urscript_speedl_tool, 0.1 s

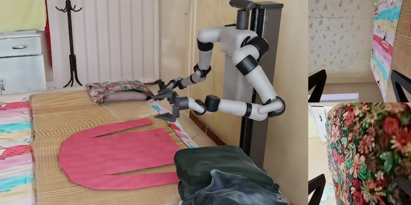R -9 897 2507, -80 31 51, 26 95 -16, 90. L 11 610 1504, -97 5 -22, 5 100 2, 89. Camera 910, 0 36 93, 100 0 0

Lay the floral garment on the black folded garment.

speedl(in_tool([0.000, 0.001, 0.005, 0.04, -0.02, 0.05]), a=5) # right
rq_move(112) # right
speedl(in_tool([0.000, 0.000, 0.000, 0.00, 0.00, 0.00]), a=5) # left
rq_move(0) # left
